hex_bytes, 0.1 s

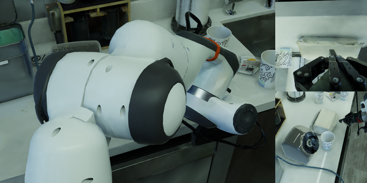R 149 788 830, -26 56 78, -95 -1 -31, 0. Camera 859, 0 68 74, 100 0 0

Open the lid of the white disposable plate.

83D80083F7FF7F5802FF8
